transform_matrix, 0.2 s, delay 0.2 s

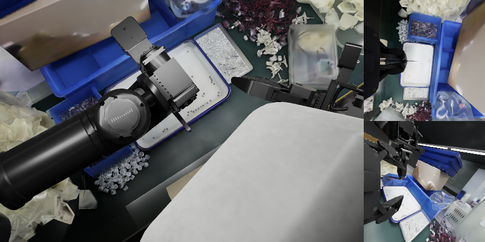R 300 -194 218, 82 51 -23, 7 -51 -86, 92. L 360 -50 168, 22 -2 -98, 10 -99 4, 7. Camera 154 31 895, 18 -12 -98, -54 -84 0
right matrix: 0.561 0.075 0.825 0.300 -0.689 -0.511 0.515 -0.194 0.460 -0.856 -0.235 0.218; gripper: 0.092
left matrix: 0.971 0.096 0.220 0.360 0.103 -0.994 -0.019 -0.050 0.217 0.041 -0.975 0.168; gripper: 0.007

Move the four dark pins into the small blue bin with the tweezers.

right matrix: 0.493 -0.113 0.863 0.283 -0.869 -0.109 0.483 -0.097 0.040 -0.988 -0.152 0.189; gripper: 0.044
left matrix: 0.937 0.278 0.211 0.379 0.278 -0.960 0.027 -0.049 0.211 0.034 -0.977 0.183; gripper: 0.000
